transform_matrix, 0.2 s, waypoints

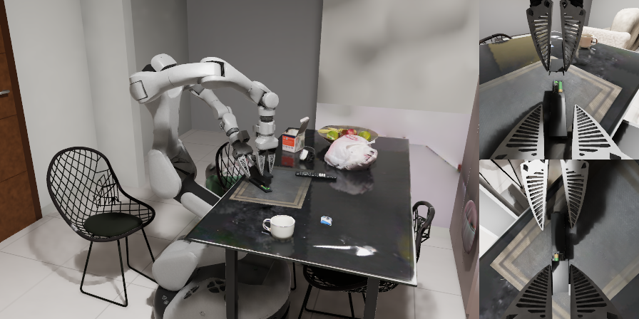R 448 79 94, 0 1 -100, 68 74 0, 32. L 375 138 49, 62 -55 -56, -67 -75 0, 54. Camera 962 -1668 813, -32 88 -34, 94 34 0
right matrix: -0.736 0.677 0.001 0.448 0.677 0.736 0.006 0.079 0.003 0.005 -1.000 0.094; gripper: 0.032
left matrix: 0.421 -0.666 0.616 0.375 -0.376 -0.746 -0.550 0.138 0.825 0.000 -0.565 0.049; gripper: 0.054

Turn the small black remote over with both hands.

right matrix: -0.750 0.662 0.004 0.445 0.662 0.750 0.004 0.078 0.000 0.005 -1.000 0.089; gripper: 0.029
left matrix: 0.421 -0.666 0.615 0.375 -0.379 -0.746 -0.548 0.139 0.824 -0.002 -0.567 0.049; gripper: 0.055
